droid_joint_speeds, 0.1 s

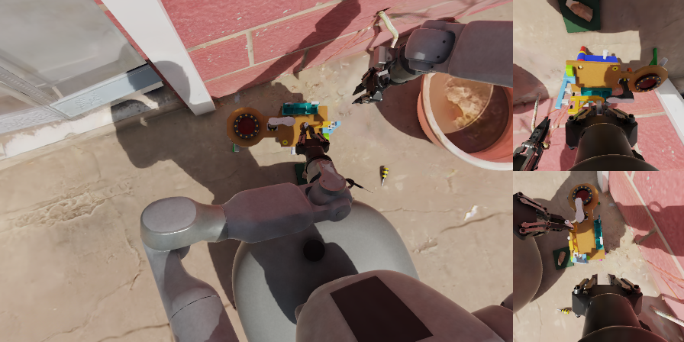R joints 48 53 -126 84 76 -18 -31, 473 -260 236, 0 24 -97, 92 -38 -10, 25. L joints 3 -76 78 -99 84 8 75, 441 -97 228, 69 -16 -70, 23 97 1, 11. Camera 312 99 1142, 5 -2 -100, -32 -95 0

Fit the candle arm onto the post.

[0.00, 0.00, 0.00, 0.00, 0.00, 0.00, 0.00, 0.73, 0.01, -0.07, -0.01, 0.02, -0.01, 0.00, 0.06, 1.00]
